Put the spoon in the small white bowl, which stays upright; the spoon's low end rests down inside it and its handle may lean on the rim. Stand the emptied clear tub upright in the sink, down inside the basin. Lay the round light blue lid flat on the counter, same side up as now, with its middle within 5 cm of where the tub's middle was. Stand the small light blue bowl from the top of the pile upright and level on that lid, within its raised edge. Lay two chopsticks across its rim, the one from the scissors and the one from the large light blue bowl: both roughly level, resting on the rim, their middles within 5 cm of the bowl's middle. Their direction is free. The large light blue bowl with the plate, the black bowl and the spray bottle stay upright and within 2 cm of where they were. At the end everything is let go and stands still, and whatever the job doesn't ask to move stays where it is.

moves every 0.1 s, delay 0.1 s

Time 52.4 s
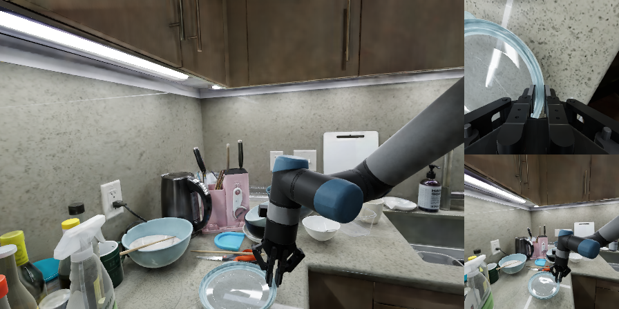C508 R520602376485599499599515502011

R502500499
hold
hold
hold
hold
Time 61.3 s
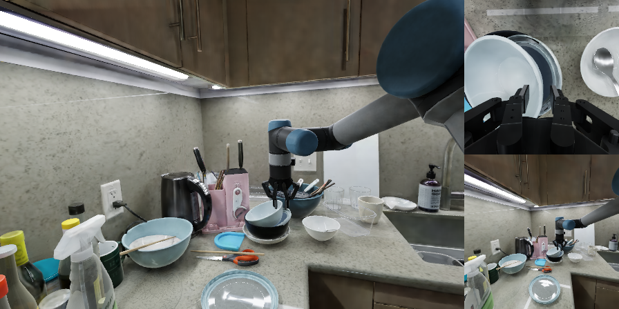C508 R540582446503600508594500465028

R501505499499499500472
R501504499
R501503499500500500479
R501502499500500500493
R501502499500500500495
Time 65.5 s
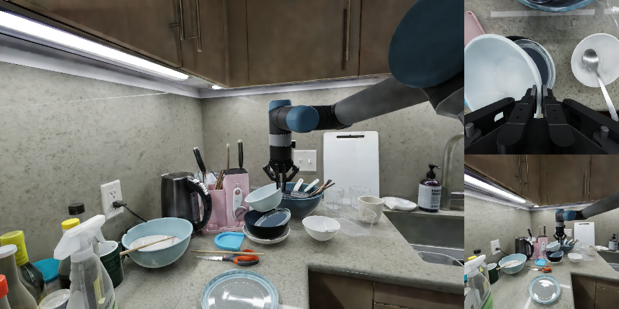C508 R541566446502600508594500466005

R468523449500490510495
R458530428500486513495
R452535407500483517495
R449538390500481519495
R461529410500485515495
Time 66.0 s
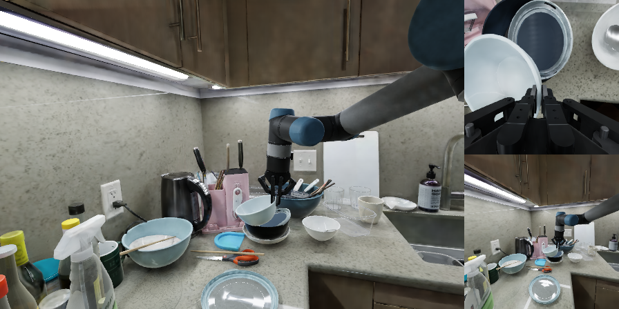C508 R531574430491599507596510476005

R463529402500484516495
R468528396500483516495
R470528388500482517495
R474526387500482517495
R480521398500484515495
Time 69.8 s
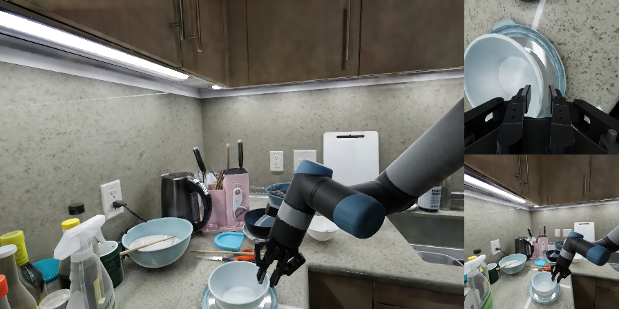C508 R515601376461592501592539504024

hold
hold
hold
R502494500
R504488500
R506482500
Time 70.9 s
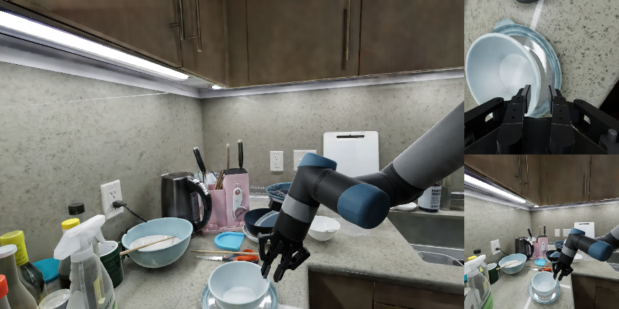C508 R518596375462592499592538504024

R504484502
R502489502
R500492502
R500494502
R499495502
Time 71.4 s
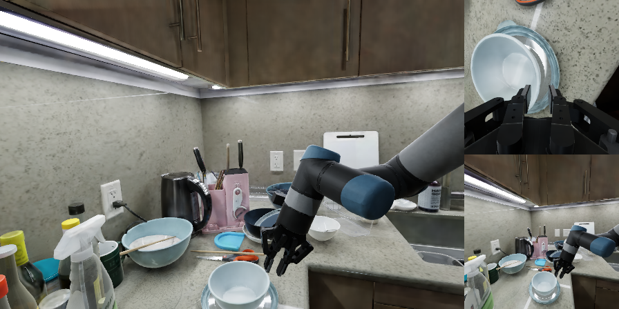C508 R520593375462592499592538504024

R499496502
R499497502
R499498501
hold
hold
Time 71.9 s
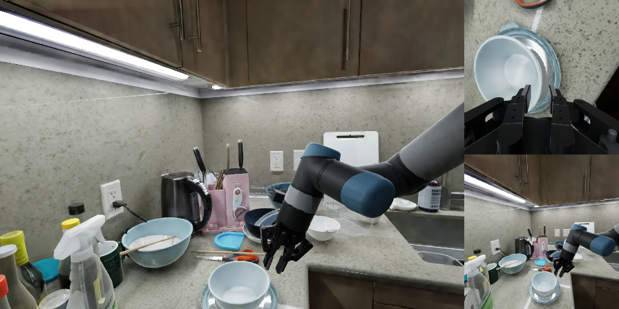C508 R520591376462592500592538504024

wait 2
R499501502501498500500
R495500510502494499500
R488499521505488497500
R479499535508480496500
R471499548511473494500
R462500559513466492500
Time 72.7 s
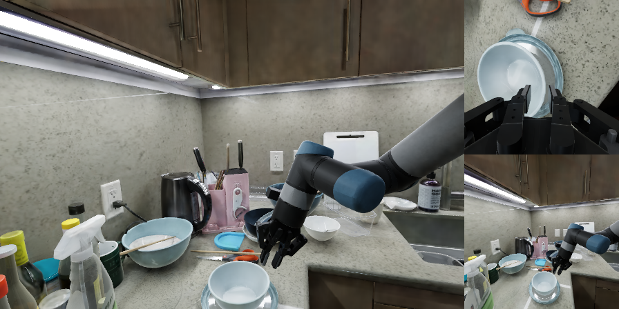C508 R517591381463593501592537513024

R455501567515460491500
R449503572516455490500
R444505573517451489500
R442508571516450489500
R441510566515450489500
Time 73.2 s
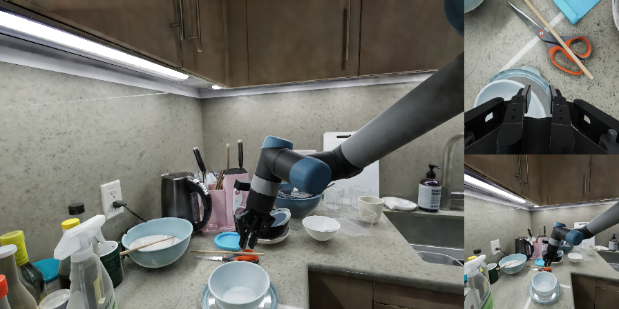C508 R504590401471596502580523555024

R443512560514452489500
R447513552512455489500
R453514543511460490500
R461513534508467492500
R471511524506475494500
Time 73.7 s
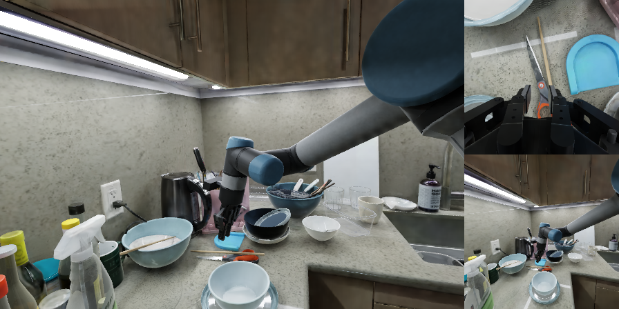C508 R489592417479598504550507586024

R481509514504484496500
R489507508502491497500
R495506503501495498500
R498505501
R499505500
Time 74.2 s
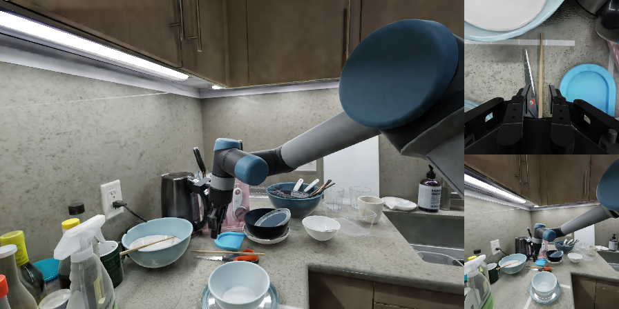C508 R481593423483598506531500595024

R500505499
R500504499
R500503499
R500502500
hold
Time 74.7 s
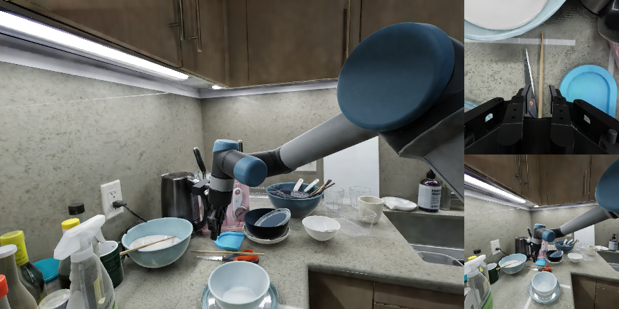C508 R481594423484599506530500595024

hold
hold
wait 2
R498504501500500500489
R495510502500500500489
R493515504500500500489
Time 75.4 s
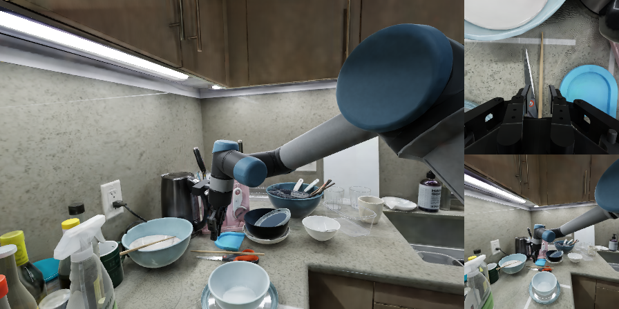C508 R481595423484599505530500595024

R491519505
R491518505500500501494
R492520504
R493521503
R494522502
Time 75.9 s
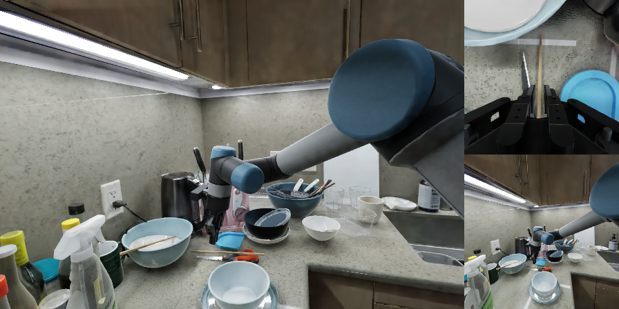C508 R479600425484599505530500595013

R494524501
R495520501
R495520501
R496519501
R496516501
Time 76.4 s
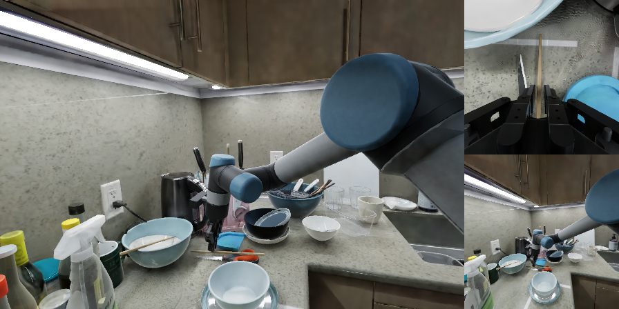C508 R478607425483598505530500595013

R497512500
R498508500500500500487
R498504500500500500487
R499502500500500500487
hold
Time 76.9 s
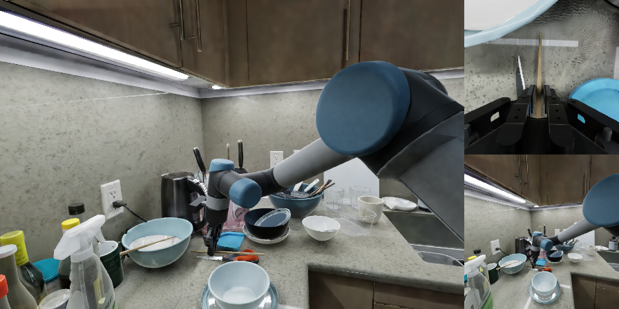C508 R477610425483598505530500595010

R499501500500500500493
R499501500500500500494
R499501500500500500494
R500501500500500500494
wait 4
R502496500
R503491500
R506487501500500501494
R509482502501500503494
R511478503502500504494
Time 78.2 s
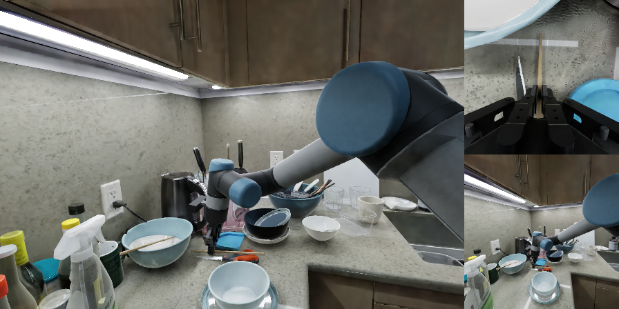C508 R477609425483598505530500595005

R512476504502500505494
R512474504502500506494
R512473505502500506494
R512472505502500506494
R512472505502500506494
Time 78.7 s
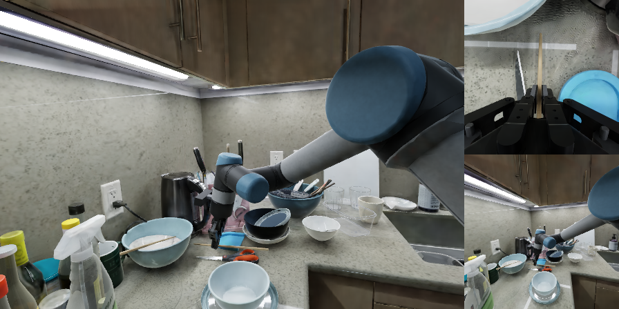C508 R481604426479598506530501595005

R510474504502500505494
R508480503502500504494
R505485502
R503489502
R502491502
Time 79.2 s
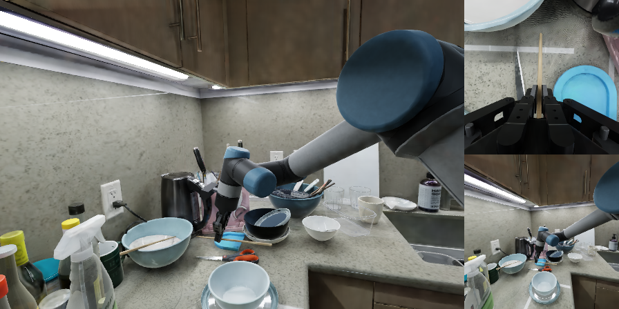C508 R483599427475597507530501595005

R501492502
R501493502
R500495501
R500497500
hold
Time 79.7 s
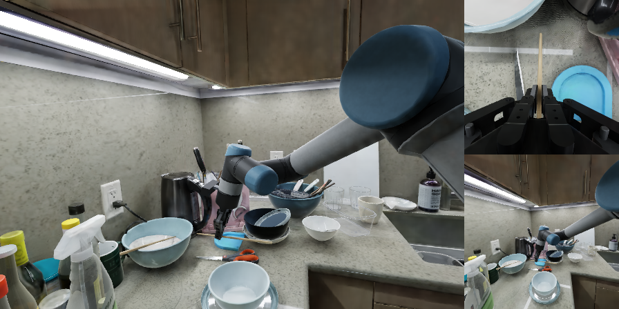C508 R484597427474596508530500595005

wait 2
R500502500
R500502500
R500502500
R500502500
R500502500
hold
R500501498500501499494
R501500492499505499494
R503497484499510499494
R506494473499515498494
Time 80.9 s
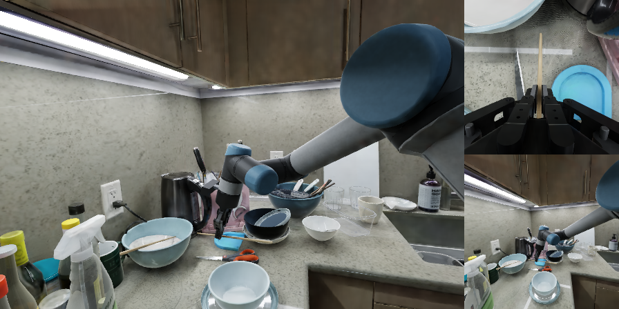C508 R484597427474596508531500595005

R509490462499521498494
R512487453499526498494
R516485445500531498494
R519484440500534499494
R522484436501536499494
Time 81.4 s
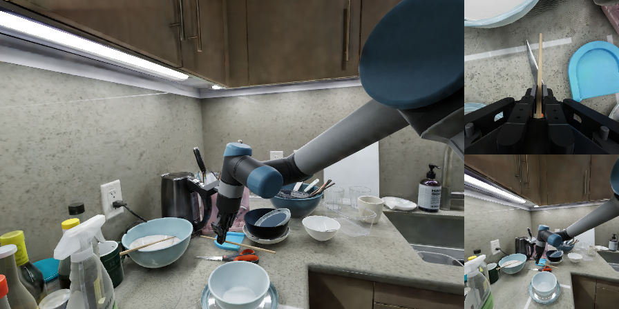C508 R487595415479597512552501586005

R524485435501536500494
R526486437502535501494
R526487441502533502494
R525489448503529502494
R521491456502524502494
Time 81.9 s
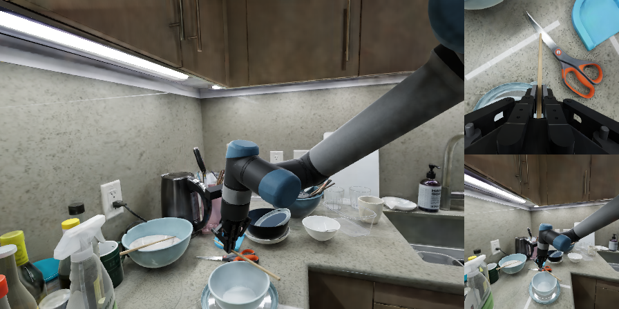C508 R493592397485597520579500561005

R516493467502518502494
R511494479501512501494
R506496488501507501494
R503496493501503500494
R501497497
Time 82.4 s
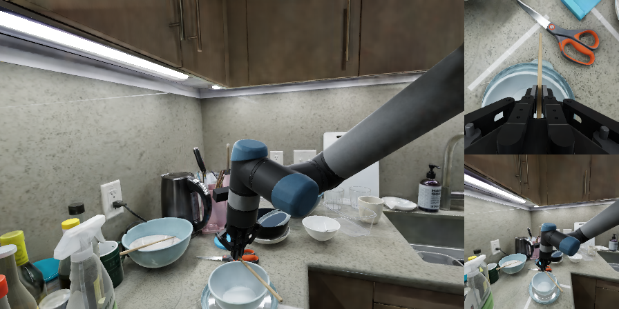C508 R498590388488596523589500546005

R501497498
R500497499
R500497499
R500498499
hold
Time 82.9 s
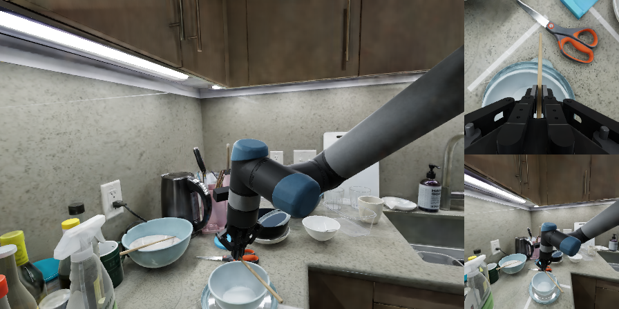C508 R498590387488596524589500546005

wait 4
R500507501
R500512501
R500517501
R500518500
R501519500
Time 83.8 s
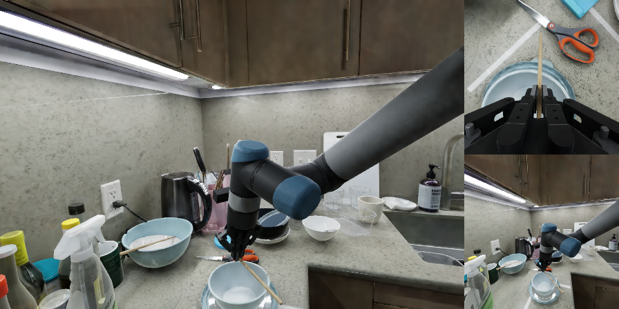C508 R498591387488596525589500546005

R501519500
R501517500
R501514500
R501511500
R501508500499500500516
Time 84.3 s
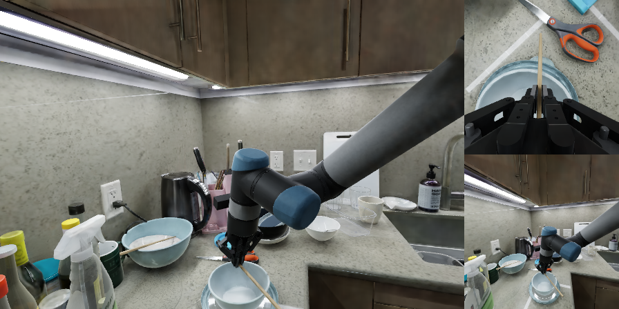C508 R498595387488596525589500546005

R501506500499500500516
R501505500499500500516
R501505500499500500516
R500504500500500500513
R500503500
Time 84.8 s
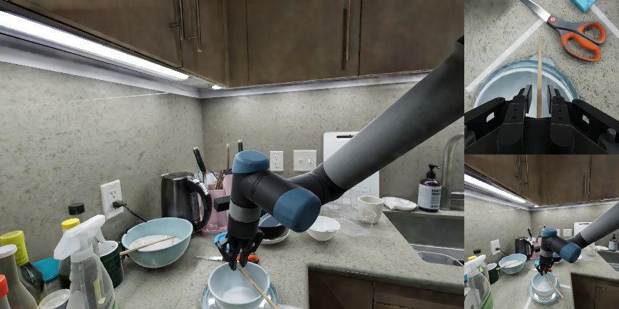C508 R498596387488596524589500546021

hold
hold
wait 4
R500493500
R500487500
R500481500
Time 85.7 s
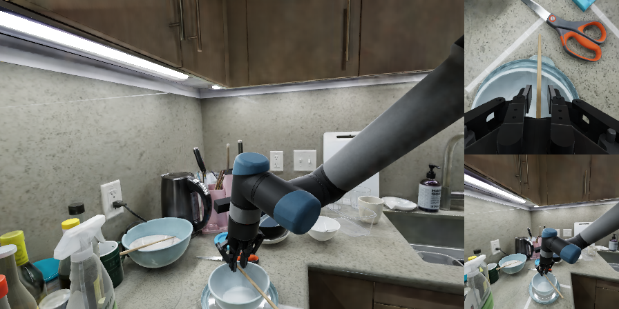C508 R498597387488596524589500546022

R499476501
R499473501
R499478501
R499483501
R499489501
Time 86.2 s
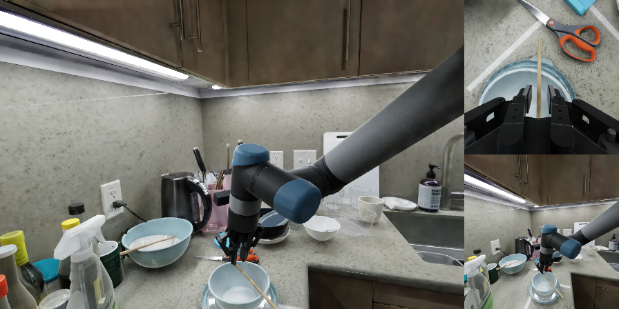C508 R499592387488596524589500546022

R499492501
R499495501
R499497501
hold
hold
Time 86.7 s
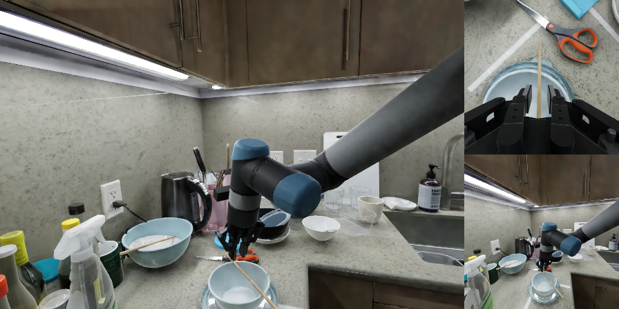C508 R498589387488596524589500546022

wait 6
R500502499
R501502499
R497501501499501500500
R488499506497504502500
R474495513495509504500
R457491522493514506500
R440487529490519508500
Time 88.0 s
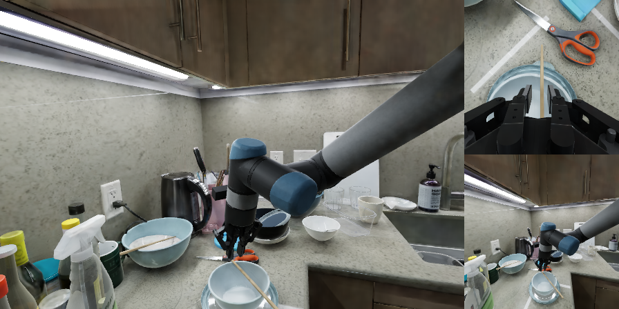C508 R496589388487596523590502543022

R426484535487524510500
R415481537485528511500
R408479537483532512500
R405479534481534512500
R406479530480535511500
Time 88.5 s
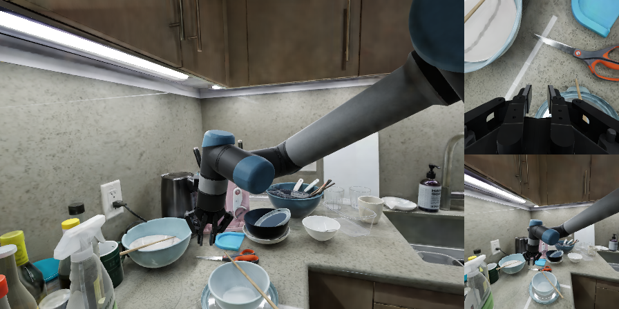C508 R474585399481597514597516518022

R410480524479535510500
R417481518479533508500
R426483512480531506500
R437486507482527505500
R449489503485522504500
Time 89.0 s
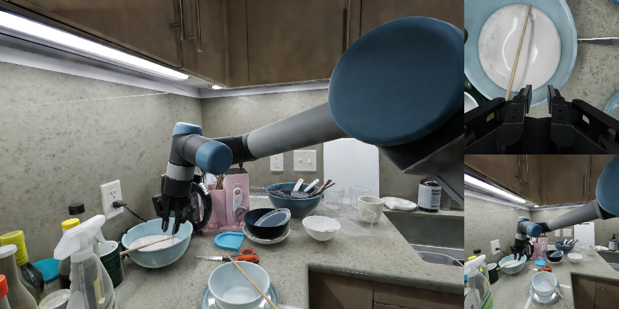C508 R448579406474597502594526480022

R464492501489516502500
R477494500493511501500
R487496500495506501500
R493498500497503500500
R497499500
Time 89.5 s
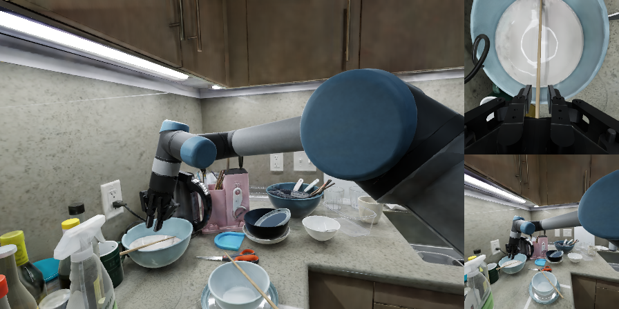C508 R437577407471596496589525462022

hold
hold
hold
hold
hold
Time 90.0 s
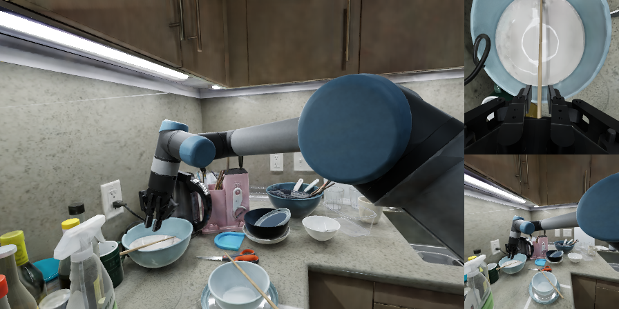C508 R437577407472596495589524461022

hold
R498505500
R496511499
R495517499
R494520499
R495518499
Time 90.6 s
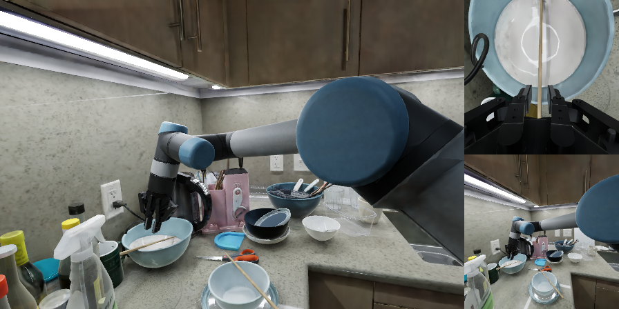C508 R436579407472596494589524461022

R494520499
R494521499
R494523499
R493525499
R495521499
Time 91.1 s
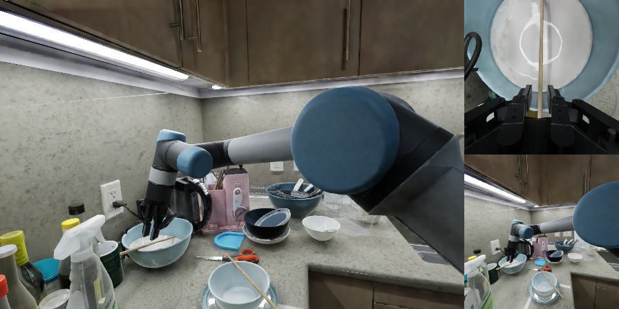C508 R434584407471596494589524461022

R495520499
R495520499
R496517499
R497514499
R498509499501500500478
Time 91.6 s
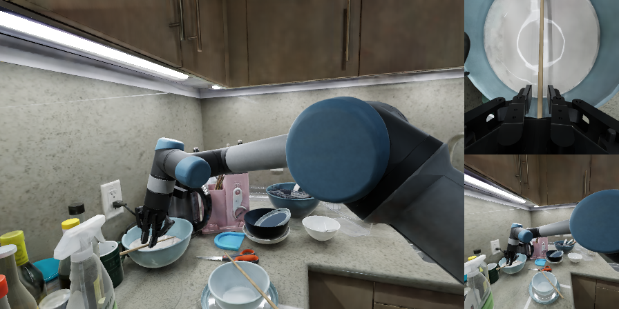C508 R432590407471596494589524461022

R499506500501500500478
R500504500501500500478
R500503500
R500502499500500500485
R501502499500500500494
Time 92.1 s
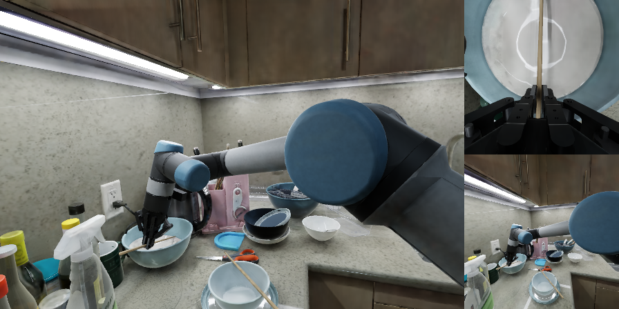C508 R432591407471596495589525461006

R501502499500500500494
R501502499500500500494
R501502499
R501502499
R502502499
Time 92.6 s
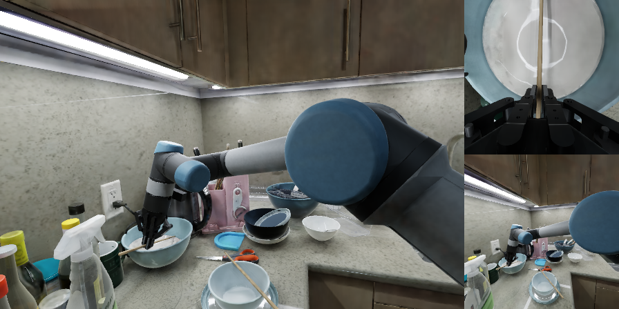C508 R432591407471595496589525461006

R502502499
R502498499
R502493500
R501488499505500497494
R501483498511500495494
R500477497517500494494
R499473496521500493494
R499471496524500493494
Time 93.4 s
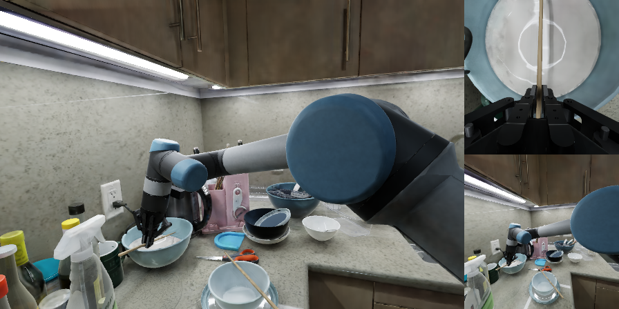C508 R432590406473596500589525462006

R499470495525500492494
R499475496519500494494
R499480497513500496494
R500485499508500498494
R500489499504500500494
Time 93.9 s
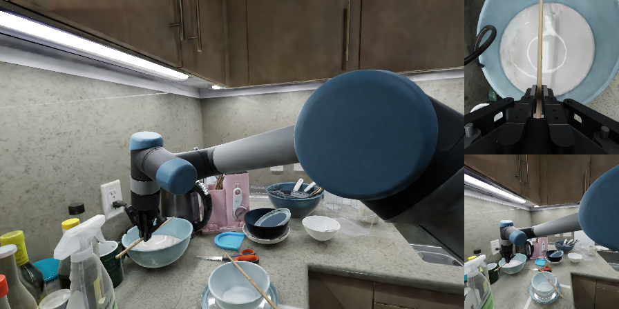C508 R432584405482596522591525468006

R500491500
R500492500
R500493500
R500495500
R500497500
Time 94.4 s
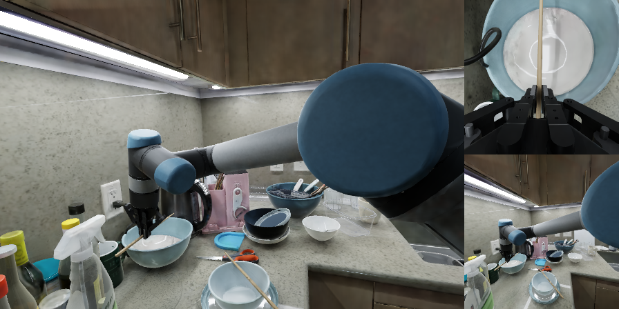C508 R432582405481595525591526469006

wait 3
R500502500
R500502500
R500502500
R500502500
hold
hold
R503502500500499499494
R510502498500496498494
R521501494501492496494
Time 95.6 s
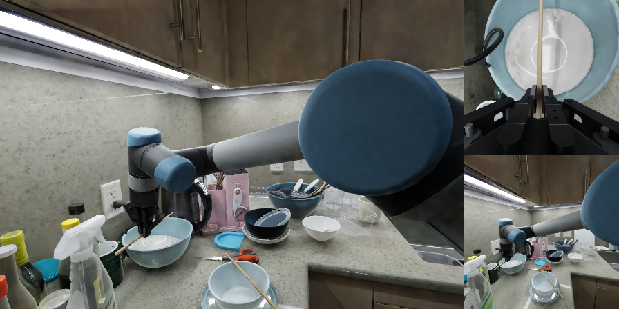C508 R432581405481595525591526469006

R534500489501487494494
R548499482502481493494
R562499476502476491494
R575501468502472490494
R586503461502469489494
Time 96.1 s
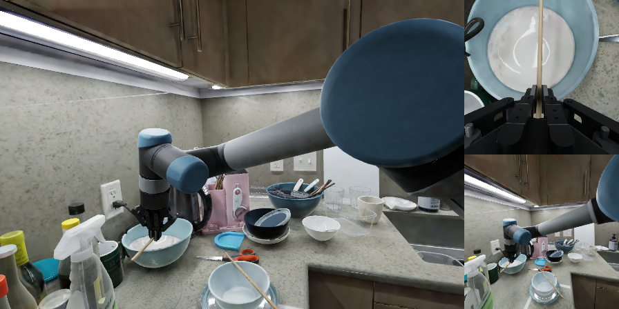C508 R442582401484596523597520483006

R594506453502467489494
R599509447501466489494
R601511442501466489494
R599513440500467490494
R593514441500470491494
